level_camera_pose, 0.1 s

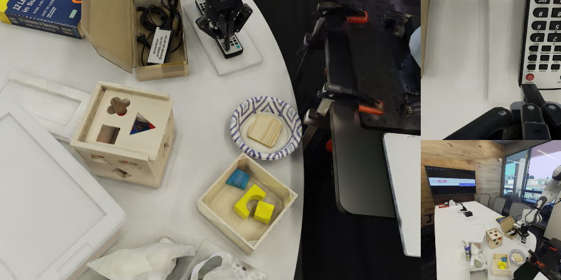R 36 626 570, 8 98 -18, 93 -1 38, 0. Camera 680, 0 89 46, 100 0 0
R509656393508598482593499538000

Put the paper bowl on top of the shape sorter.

R511643389517596477597489522000
